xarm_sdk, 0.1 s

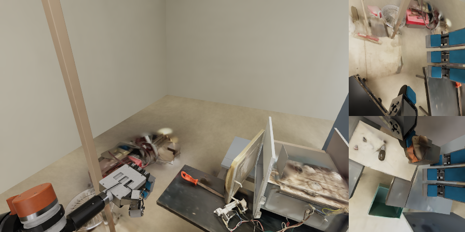R 607 -736 112, 2 6 -100, -72 69 3, 35, tips -98 -62 138, -111 -129 142, -68 -118 127, -42 -134 123. L 534 130 113, 5 9 -99, 100 -2 5, 41, tips -100 64 136, -102 120 137, -74 133 135, -44 142 127. Base. Camera 117 0 675, 90 1 -43, 1 -100 1
right.set_servo_cartesian([606.6, -736.3, 111.9, 178.1, 3.3, -133.8])
right.set_gripper_position(208)
right.move_thumb(-98.4, -62.3, 138.1)
right.move_index(-111.1, -128.6, 142.2)
right.move_middle(-67.6, -118.3, 126.6)
right.move_ring(-41.6, -133.5, 122.7)
left.set_servo_cartesian([534.1, 129.6, 113.3, 177.1, -5.2, 88.9])
left.set_gripper_position(240)
left.move_thumb(-100.4, 64.4, 136.3)
left.move_index(-101.9, 119.7, 137.2)
left.move_middle(-73.9, 133.3, 134.8)
left.move_ring(-43.6, 141.8, 127.1)
base.move(0.0, 0.0, 0.0)

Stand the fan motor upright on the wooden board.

right.set_servo_cartesian([606.7, -735.1, 109.9, 178.2, 3.2, -133.8])
right.set_gripper_position(193)
right.move_index(-110.8, -128.2, 142.1)
right.move_middle(-67.4, -118.0, 126.3)
right.move_ring(-41.4, -133.1, 122.4)
left.set_servo_cartesian([534.1, 129.6, 113.4, 177.2, -5.2, 88.9])
left.move_thumb(-99.9, 64.7, 136.2)
left.move_index(-101.8, 119.6, 137.2)
left.move_middle(-73.5, 132.5, 134.5)
left.move_ring(-43.3, 141.3, 126.7)
